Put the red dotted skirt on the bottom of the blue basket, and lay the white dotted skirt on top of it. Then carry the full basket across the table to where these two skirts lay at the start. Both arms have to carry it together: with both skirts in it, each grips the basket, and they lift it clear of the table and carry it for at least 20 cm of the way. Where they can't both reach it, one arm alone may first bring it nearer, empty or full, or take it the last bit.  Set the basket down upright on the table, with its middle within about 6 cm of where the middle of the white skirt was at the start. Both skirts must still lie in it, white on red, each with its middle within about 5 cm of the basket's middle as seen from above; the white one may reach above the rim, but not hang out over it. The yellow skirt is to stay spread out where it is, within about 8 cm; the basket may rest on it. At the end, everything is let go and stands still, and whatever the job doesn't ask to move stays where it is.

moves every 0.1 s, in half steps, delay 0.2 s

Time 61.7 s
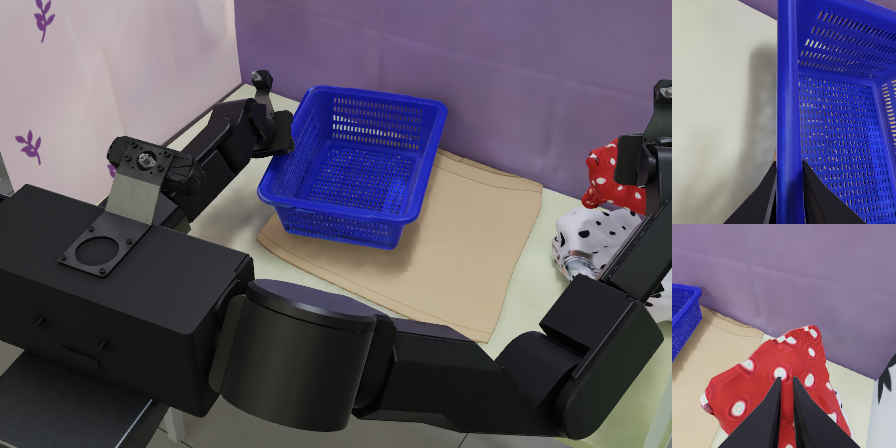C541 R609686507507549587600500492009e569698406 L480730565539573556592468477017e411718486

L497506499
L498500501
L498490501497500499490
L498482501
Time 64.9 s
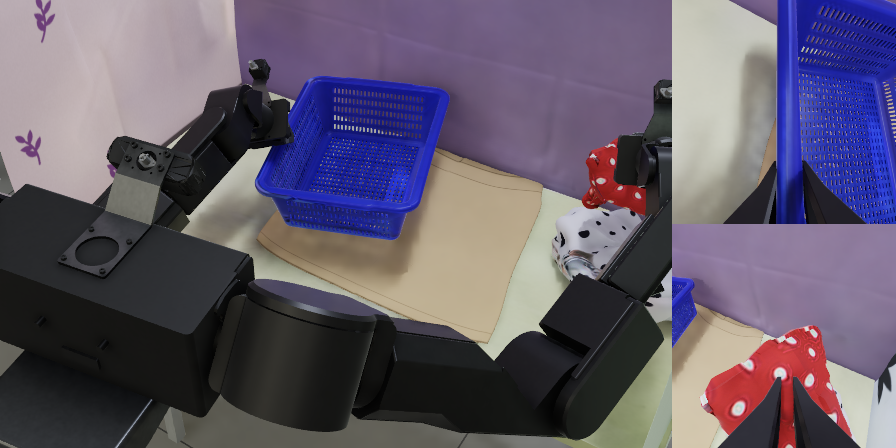C541 R609686507507549587600500492009e569698406 L480723562541574553591465477017e410717487

hold
hold
hold
hold
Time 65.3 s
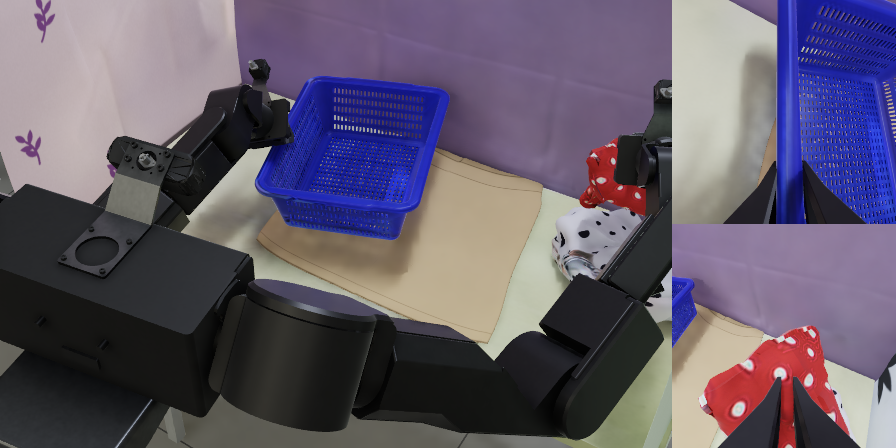C541 R609686507507549587600500492009e569698406 L480723562541574553591465477017e410717487

hold
hold
hold
hold
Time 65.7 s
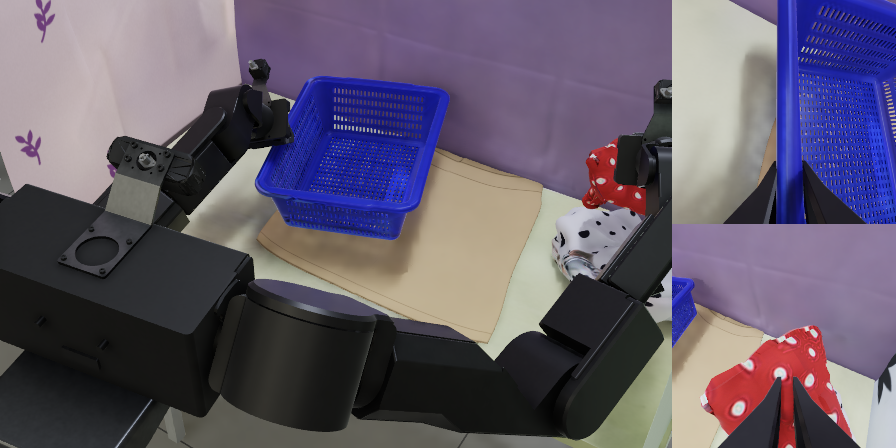C541 R609686507507549587600500492009e569698406 L480723562541574553591465477017e410717487

hold
hold
hold
hold
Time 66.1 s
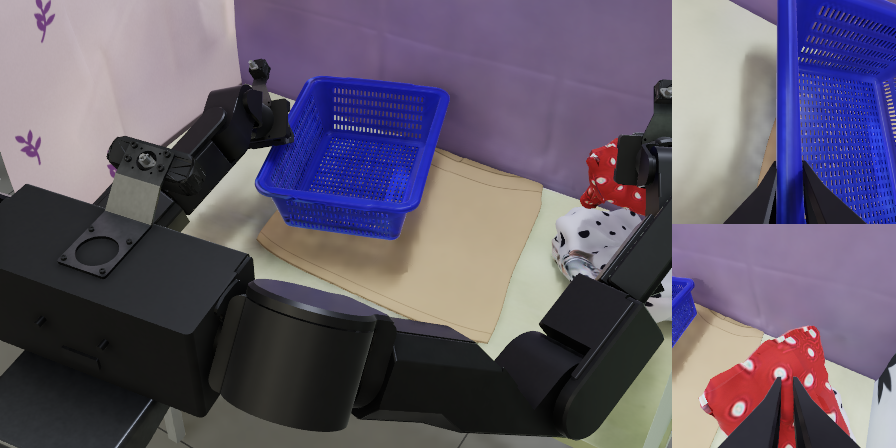C541 R609686507507549587600500492009e569698406 L480723562541574553591465477017e410717487

hold
hold
hold
hold
